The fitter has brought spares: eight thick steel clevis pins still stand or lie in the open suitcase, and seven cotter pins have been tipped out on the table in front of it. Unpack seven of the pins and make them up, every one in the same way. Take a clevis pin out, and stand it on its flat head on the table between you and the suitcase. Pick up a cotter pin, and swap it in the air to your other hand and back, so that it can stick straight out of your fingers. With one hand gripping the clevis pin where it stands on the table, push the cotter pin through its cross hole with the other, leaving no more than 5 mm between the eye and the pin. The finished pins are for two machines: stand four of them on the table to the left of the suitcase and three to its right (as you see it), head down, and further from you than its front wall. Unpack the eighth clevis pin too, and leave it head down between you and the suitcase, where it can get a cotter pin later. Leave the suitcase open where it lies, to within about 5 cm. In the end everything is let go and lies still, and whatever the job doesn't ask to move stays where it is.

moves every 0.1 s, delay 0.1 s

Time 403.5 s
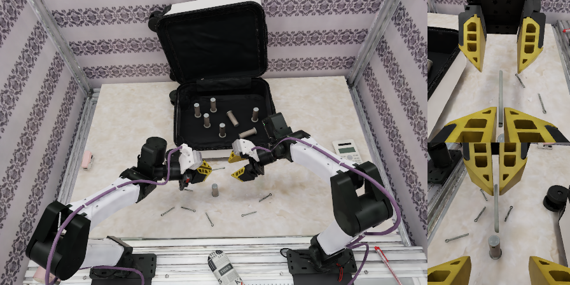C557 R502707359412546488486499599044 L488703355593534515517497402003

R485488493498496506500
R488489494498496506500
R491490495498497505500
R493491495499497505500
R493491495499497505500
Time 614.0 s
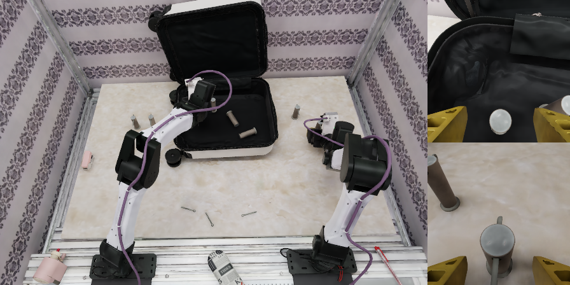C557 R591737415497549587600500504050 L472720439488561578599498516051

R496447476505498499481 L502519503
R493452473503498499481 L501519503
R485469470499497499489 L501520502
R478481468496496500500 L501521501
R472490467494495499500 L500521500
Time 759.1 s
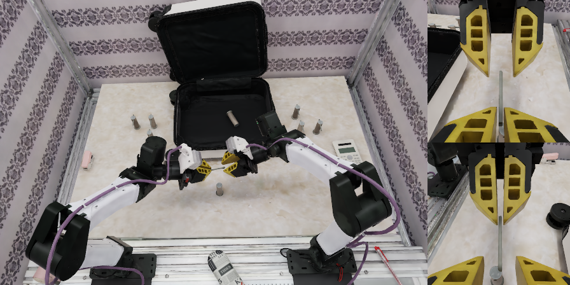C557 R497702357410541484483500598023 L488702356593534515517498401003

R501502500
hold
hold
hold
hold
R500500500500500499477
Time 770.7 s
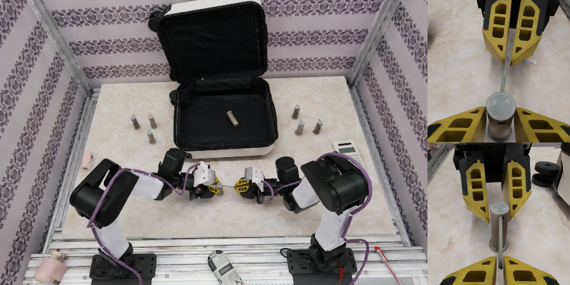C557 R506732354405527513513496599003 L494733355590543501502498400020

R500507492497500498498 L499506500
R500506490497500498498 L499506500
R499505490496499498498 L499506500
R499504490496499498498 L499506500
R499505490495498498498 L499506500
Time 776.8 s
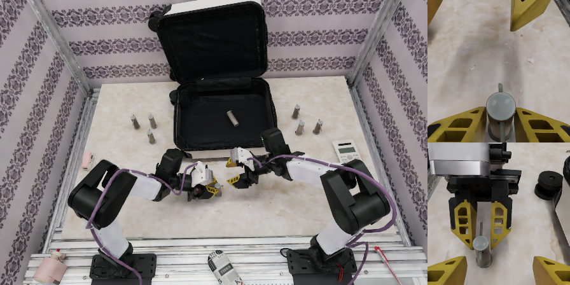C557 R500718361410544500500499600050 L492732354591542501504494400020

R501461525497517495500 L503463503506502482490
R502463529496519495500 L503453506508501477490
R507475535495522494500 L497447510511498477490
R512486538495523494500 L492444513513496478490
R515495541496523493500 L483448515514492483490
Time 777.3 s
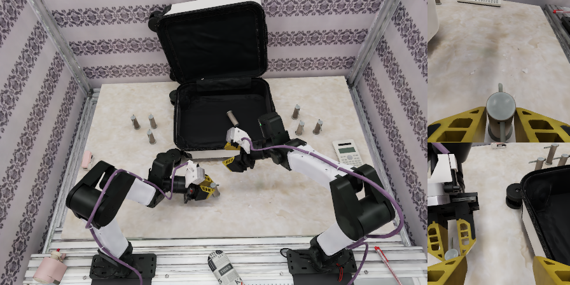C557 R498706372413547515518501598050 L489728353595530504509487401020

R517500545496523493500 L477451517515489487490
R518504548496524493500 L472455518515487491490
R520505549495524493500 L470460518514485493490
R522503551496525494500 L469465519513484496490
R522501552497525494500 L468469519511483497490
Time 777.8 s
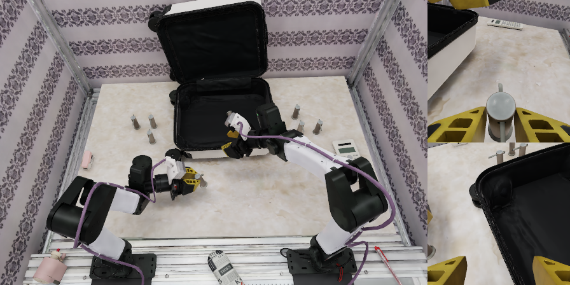C557 R500706386421553531539504592050 L476718357595521523526489404020

R523501551498525494500 L466471521510482499490
R523502550498525494500 L465475521508481500490
R524503550497525494500 L464478521507481500490
R525503549497525493500 L463480520506481501490
R526508547497525493500 L462481520505480501490
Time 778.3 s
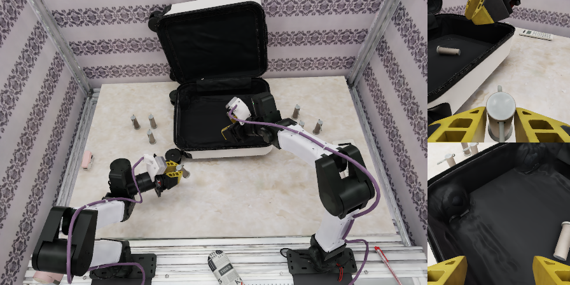C557 R502707402433558547560504580050 L462711362587518545547493412020

R526513543497525493500 L462479520505480501490
R525520536497524494500 L462479520506480501490
R524523532498523494500 L461479520505480502490
R522519527499520495500 L461480521505480502490
R519511527502518496500 L461478521506480502490
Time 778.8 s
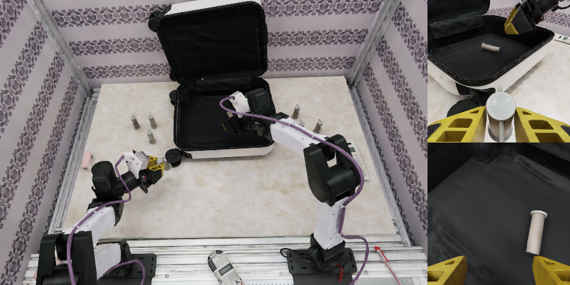C557 R507716413449565556577504564050 L447708367573519565567492427020

R516503527504516497500 L463479527507480503490
R513498525505514498500 L465479531508480503490
R511497523506512498500 L467480538509479504490
R509497520505510498500 L468482545510479504490
R508497519505509498500 L467479551512478505490
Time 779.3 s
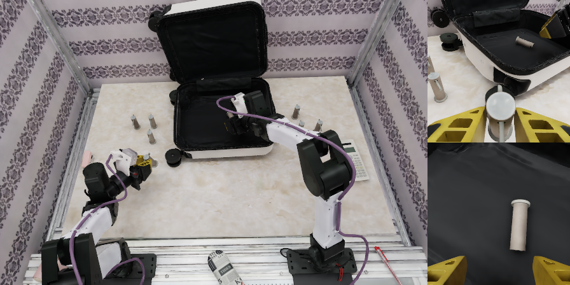C557 R510722418459568560584503553050 L435711372557525578582487444020

R507496518505509498500 L466471555516477507490
R508496517505508498500 L466463558520477508490
R508496517505508498500 L467460560521477508490
R507494516505507498500 L468461559521477507490
R507492514505506499500 L468460559521477507490
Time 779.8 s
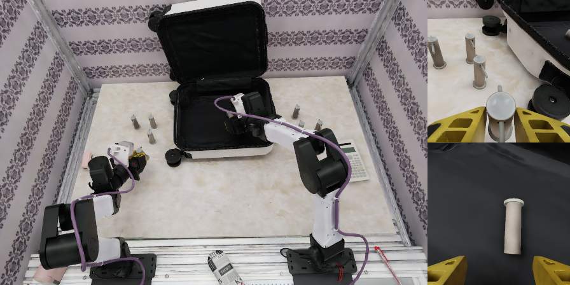C557 R510725420463569562587502549050 L425720384535533588594487467020

R506490513505505499500 L467459559521477507490
R506490512505505499500 L466458559521477507490
R506490512505505499500 L468460557520478507490
R506490512505504499500 L469464554519478507490
R505491511505503499500 L475472547514482506490
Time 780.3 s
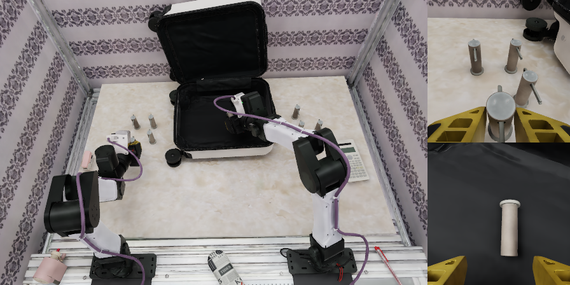C557 R511725421465569564588501547050 L415724398512535593599492490020

R504495507503502499500 L479479541510485506490
R504498504 L485485533506489505490
R503501502 L490492528502493504490
R502501501 L493490523503495504490
R502501501 L494492521503496504490
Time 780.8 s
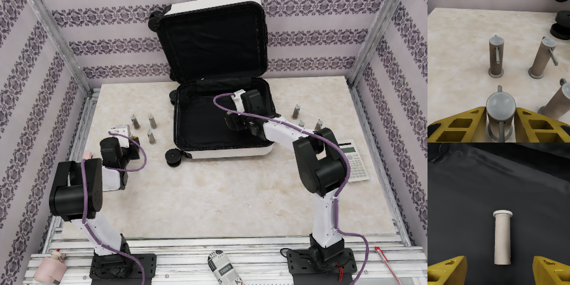C557 R511723423467567567589499545050 L411729405502542591600495501020

L495491521504496504490
L495486522507497504490
L496485523508497504490
L496489520507497504490
L496490520507497504490
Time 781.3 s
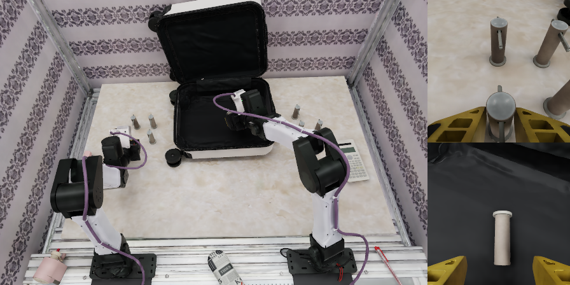C557 R511723423467567567589499545050 L410733405501547588600494502020

L496492518506497504490
L496495517505497504490
L496496516504497504490
L496498515504497504490
L496501513503497504490
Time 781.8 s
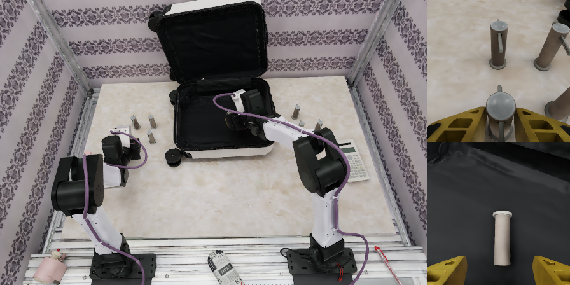C557 R511723423467567567589499545050 L410733406501546589600494502020

L497503512502497504490
L497506511502497504490
L497506510501497504490
L496506510501497504490
L496506509500497504490
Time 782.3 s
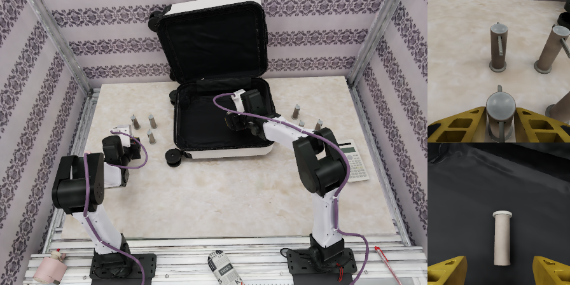C557 R511723423467567567589499545050 L410733407501545589600495502020

L496506509500497504490
L497506509500497504490
L497506509500497504490
L497505506500498503490
L497505504499498503490
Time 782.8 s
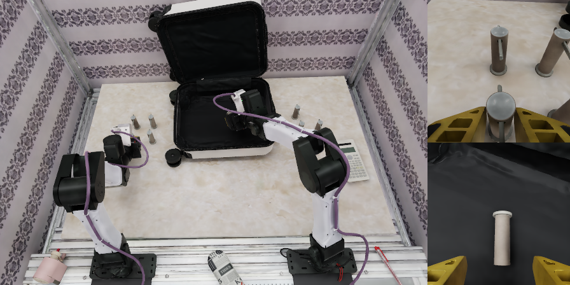C557 R511723423467567567589499545050 L410733408500544590600496502020

L497506504499498503490
L497505503499498502490
L497505501
L498505499
L498505499
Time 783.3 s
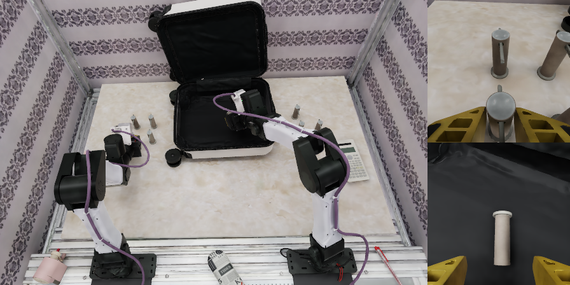C557 R511723423467567567589499545050 L410733409499543590600496503020

L498505499
L498505499
L498505498
L499505498
L499505497
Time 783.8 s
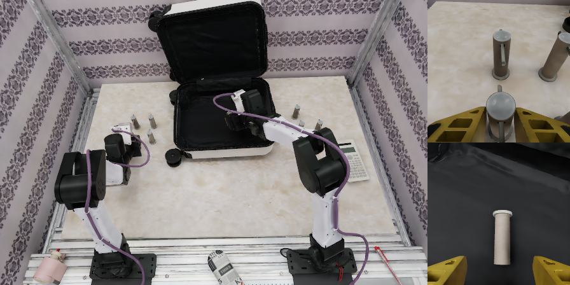C557 R511723423467567567589499545050 L410733410498543590600497504020

R499506503 L500504496498500501528
R499512506500501500500 L501503494498500501528
R498518508 L501502494498500501522
R498519509 L503494497
R497514511503502502500 L504484495503502500500
R496508512505502503500 L505476492504502500500
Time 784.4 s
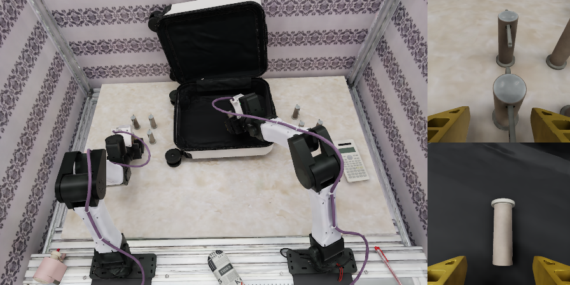C557 R511731423468570564589499545050 L409737408496548587600498506046

R497503512506502503500 L505465486505502499500
R497502511505502503500 L505451482507502500500
R498502510505502503500 L505443480509502500500
R499502508504502502500 L504445477508502500500
R499502508504502502500 L501456472505502499500
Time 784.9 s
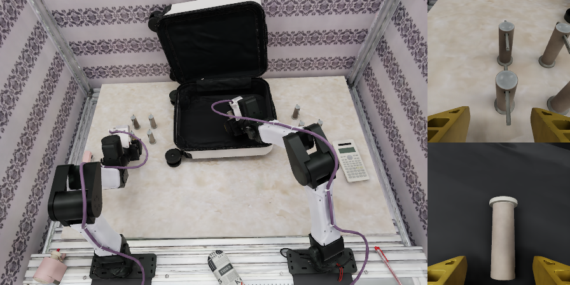C557 R510735425468570564589499545050 L409728402495548588600499506046

R499502507504502502500 L499464468503502499500
R499503507504502502500 L497470464503503499500
R500503506504502502500 L495473462503503499500
R500502505503502502500 L497474463503504498500
R500500504503502502500 L500474464503505498500
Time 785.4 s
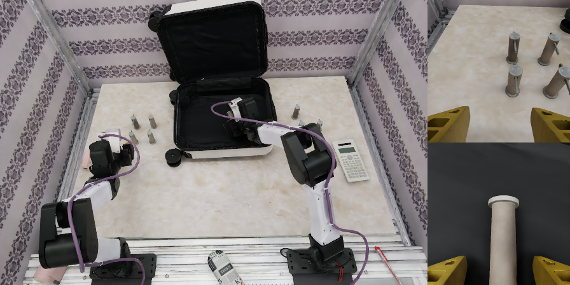C557 R510737426468569565589499545050 L406717390492547588600500509046

R501499503503502502500 L502477468503505498500
R501499503503502502500 L503481470503506498500
R501500503502502501500 L505486475503506498500
R501500502 L505488477503506498500
R502501501 L507488481503506499500
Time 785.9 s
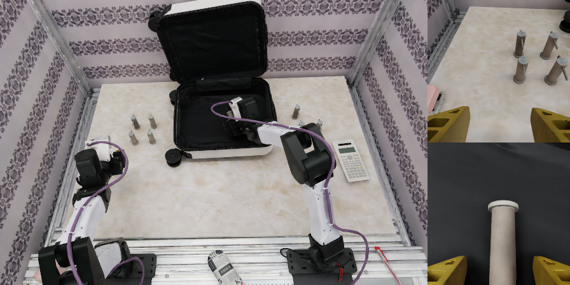C557 R510737427467568566589499545050 L403711379492547588600499509046

R502502500 L507486484504506499500
R501503499500501501460 L507487487505505499500
R502505498499501500460 L507487489505505499500
R502505497499500500468 L507486490506505499500
R501505497499500500481 L506486490506505499500
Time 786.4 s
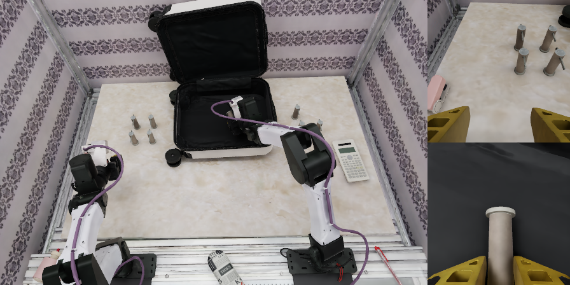C557 R510736428468566568590499544019 L402710374493549587600499509046

R502505497499500499481 L506485491506505499500
R502505497498500499481 L506485491506505499500
R502505497 L508486494507505499500
R502505497 L508486497507505499500
R502505497 L508486499507505500500
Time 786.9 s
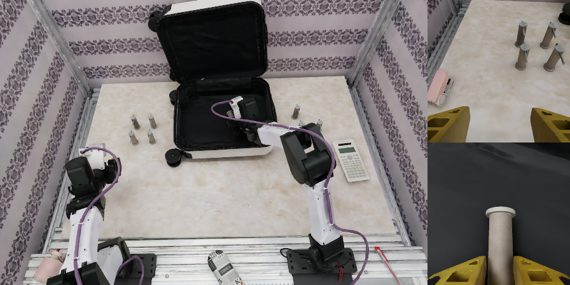C557 R510736428467565569590499544019 L401709371493550586600499509046

R502505497 L508487499507505500500
R502505497 L507486500508505500500
R501505497 L507486500508504500500
R501505497 L506487500507504500500
R502505497 L504490502506503500500
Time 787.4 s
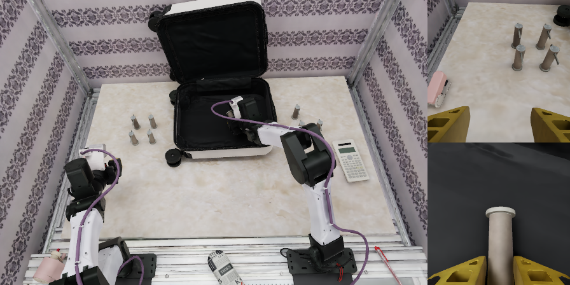C557 R510736428467565569590499544019 L403708370495548588600498506046

R501505497 L502493503504502500500
R501504497 L500496502
R501505497 L499497502
R501504497 L499498501
R501504497
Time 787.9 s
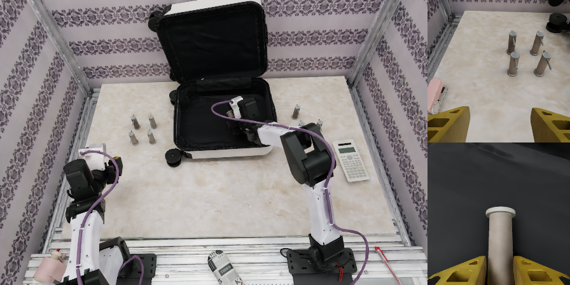C557 R510736428467565569590499544019 L404706371498545589600498504046

R501504497
R501504497
R501504497
R501504498
R499493502501500500490
R497482506503500501490
R497483506
R497483506
R498483506503500501490
R497483506503500501490
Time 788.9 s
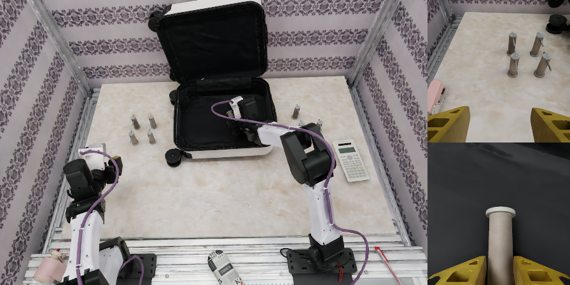C557 R510736428467565568590499544019 L404706371498544590600498504046

R497472506502500501490
R497461506
R497443504500501500490
R497426502500502500490
R497427503503502501490
R496409503506504503490
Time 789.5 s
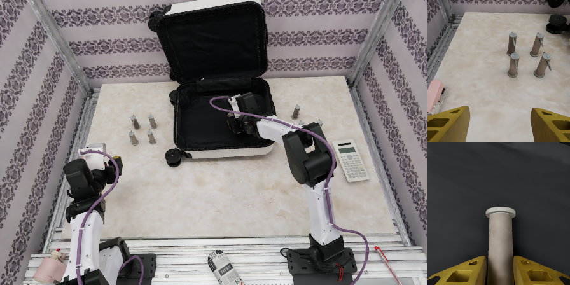C557 R511735425472575560590499543019 L404706371498544590600498504046

R492411510512504506490
R489412516516503508490
R484415522520501510490
R481415527523500511490
R480415529524500512490
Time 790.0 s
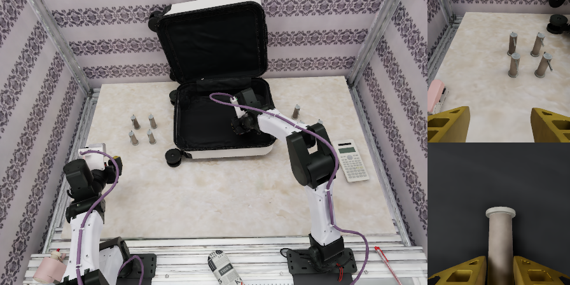C557 R515733419480585549592498540019 L403706371497544590600498504046

R479415530525500512490
R480417529525500512490
R482427526523500511490
R487423517516502508490
R492425507509505505490
